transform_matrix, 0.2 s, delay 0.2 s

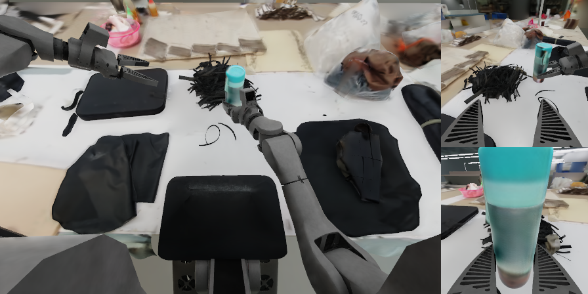R 628 -33 128, 86 25 -44, 27 -96 -1, 79. L 640 288 263, 36 -74 -57, -90 -43 0, 116. Base. Head 0 59. Camera 49 24 694, 52 0 -85, 0 -100 0
right matrix: 0.428 0.275 0.861 0.628 0.116 -0.961 0.249 -0.033 0.896 -0.007 -0.444 0.128; gripper: 0.079
left matrix: 0.247 -0.901 0.357 0.640 -0.510 -0.434 -0.742 0.288 0.824 0.001 -0.567 0.263; gripper: 0.116
base: 0.000 0.000 0.000
head: 0.000 1.033

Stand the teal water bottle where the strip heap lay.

right matrix: 0.417 0.375 0.828 0.634 0.165 -0.927 0.337 0.053 0.894 -0.004 -0.448 0.122; gripper: 0.038
left matrix: 0.247 -0.900 0.360 0.642 -0.509 -0.437 -0.742 0.288 0.825 0.000 -0.565 0.263; gripper: 0.118
head: 0.000 1.031
